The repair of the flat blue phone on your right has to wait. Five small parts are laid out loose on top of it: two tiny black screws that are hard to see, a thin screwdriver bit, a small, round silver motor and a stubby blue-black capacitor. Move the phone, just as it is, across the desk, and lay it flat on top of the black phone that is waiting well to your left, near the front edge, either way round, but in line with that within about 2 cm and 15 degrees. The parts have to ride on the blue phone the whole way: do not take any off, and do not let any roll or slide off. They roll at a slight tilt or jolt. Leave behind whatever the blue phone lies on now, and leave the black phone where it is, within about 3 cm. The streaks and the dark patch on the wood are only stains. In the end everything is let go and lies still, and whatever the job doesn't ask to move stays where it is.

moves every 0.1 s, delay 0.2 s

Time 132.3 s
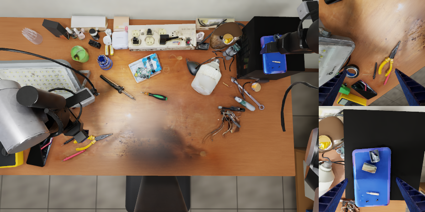C585 R604638308499597525600500504102e589571232 L432646247498600499564500424104e387570208

R499500500500500500476
R500499500500500501487
R500500499500500501490
R500500500500501500490
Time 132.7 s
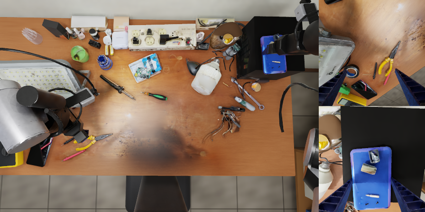C585 R604640308499597524600499504081e589571232 L432646247498600499564500424104e387570208

R500500500500501500490
hold
hold
hold
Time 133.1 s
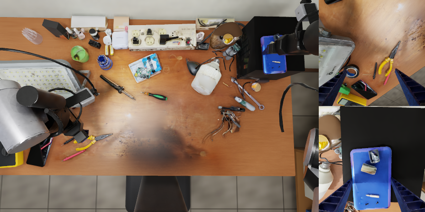C585 R604640308499597524600500504081e589571232 L432646247498600499564500424104e387570208

hold
R500496500
R500493500
R499487500
R498483501
R489487497
R482491493
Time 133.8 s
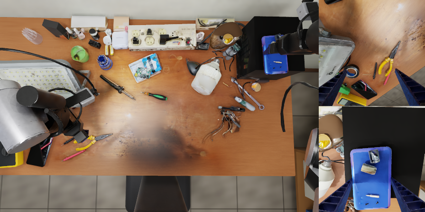C585 R603636307500597524600500503081e590572231 L432646247498600499564500424104e387570208

R472495488
R465496486
R456498481
R452499479e507515485
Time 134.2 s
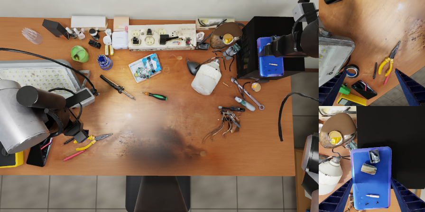C585 R595634302500597523600500502081e591577228 L432646247498600499564500424104e387570208

R449501476e507512486
R452503473
R448506471
R449507471
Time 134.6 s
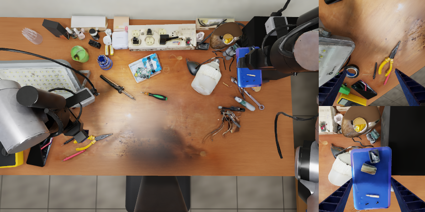C585 R575634292500597524600500502081e593584222 L432646247498600499564500424104e387570208

R450509470501499500490e497509495
R451511470501500500490e498505498
R453513469500500500490
R452515468500501500490
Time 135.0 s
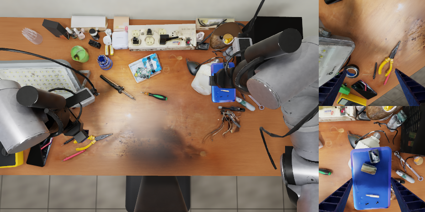C585 R555638280500597524600500501081e590590220 L432646247498600499564500424104e387570208

R453517468e487507502
R454518468500501500490e485507504
R454519470501501500490
R454522469501501500490
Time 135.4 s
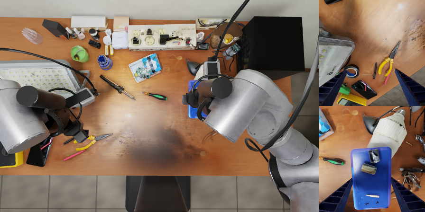C585 R536645266501597523600500497081e585594219 L432646247498600499564500424104e387570208

R456525467
R458527466499501500490e477508502
R461529468e479505504
R464529473
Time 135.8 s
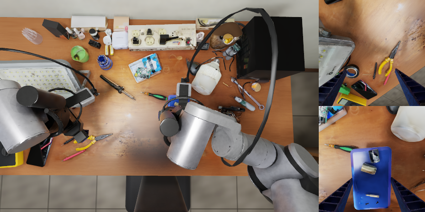C585 R518654253502597524600500494081e574600219 L432646247498600499564500424104e387570208

R471528477
R476528480
R486525487e492499504
R491521492e497494508
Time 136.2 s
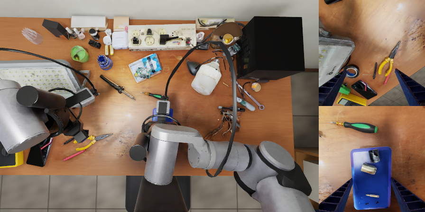C585 R504666242502597524600500494081e566603218 L432646247498600499564500424104e387570208

R499515500
R500512500
R499508500
R499506499e501494506
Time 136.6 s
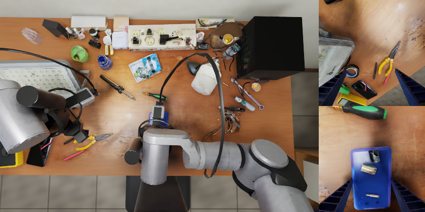C585 R502674240502597524600499494081e563603219 L432646247498600499564500424104e387570208

R499502499e501494507
hold
hold
hold
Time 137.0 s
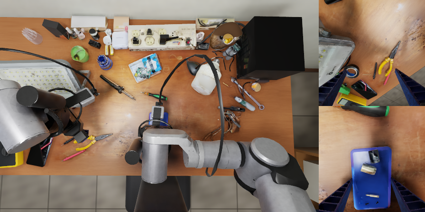C585 R501676239502597524600500494081e563602220 L432646247498600499564500424104e387570208

R500500500500501500516
R500500500500501500516
R500493500500500500511
R500487500e502490511
